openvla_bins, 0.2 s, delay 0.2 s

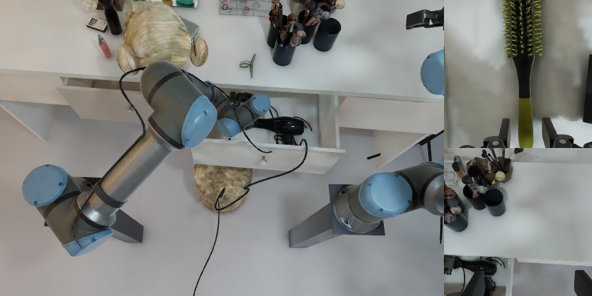R 504 -302 868, -1 -15 99, 100 2 1, 87. L 43 -92 1506, -28 19 94, 95 18 25, 35. Camera 1129, 2 -35 -94

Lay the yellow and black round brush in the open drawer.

128 128 128 128 128 128 254 128 128 127 128 128 128 103
